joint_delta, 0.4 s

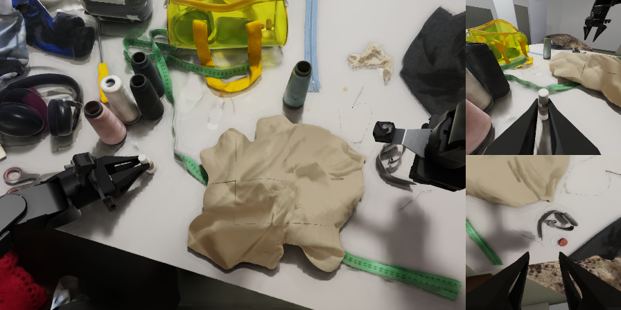R joints -62 49 72 -77 -59 42 81, 473 -328 103, 6 -13 -99, 93 -34 11, 49. L joints 36 -43 -63 68 43 -31 20, 488 175 44, 53 -83 -18, -84 -54 0, 16. Camera 283 -14 632, 36 2 -93, 3 -100 -1

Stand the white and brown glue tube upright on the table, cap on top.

R500500500500500500500502 L498500500497497499498530
